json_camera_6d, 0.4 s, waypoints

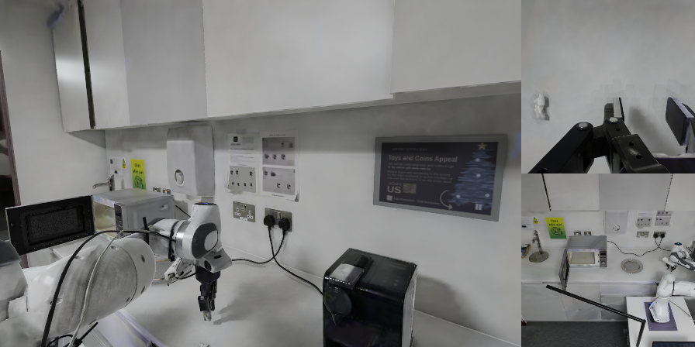R -157 426 789, 1 99 12, 6 -12 99, 41. Camera 554, -1 -99 -13
{"arm": {"position": [-0.157, 0.426, 0.789], "rotation": [-0.998, 0.002, 0.060, 0.059, -0.120, 0.991], "gripper": 0.041}}

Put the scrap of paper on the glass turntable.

{"arm": {"position": [-0.158, 0.431, 0.757], "rotation": [-0.998, -0.001, 0.057, 0.057, -0.127, 0.990], "gripper": 0.036}}
